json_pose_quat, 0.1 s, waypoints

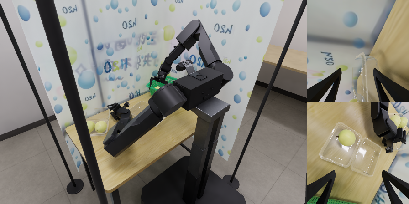R 362 -41 194, -8 57 -82, 72 60 35, 93. L 535 249 65, 96 25 -15, -11 -20 -97, 65. Camera -484 703 864, 63 -53 -56, -65 -76 0
{"right": {"position": [0.362, -0.041, 0.194], "rotation": [0.152, -0.365, -0.881, -0.260], "gripper": 0.093}, "left": {"position": [0.535, 0.249, 0.065], "rotation": [0.480, -0.637, 0.413, -0.439], "gripper": 0.065}}

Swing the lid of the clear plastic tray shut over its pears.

{"right": {"position": [0.461, -0.161, 0.169], "rotation": [0.068, -0.459, -0.846, -0.263], "gripper": 0.094}, "left": {"position": [0.534, 0.250, 0.064], "rotation": [0.480, -0.637, 0.413, -0.440], "gripper": 0.066}}
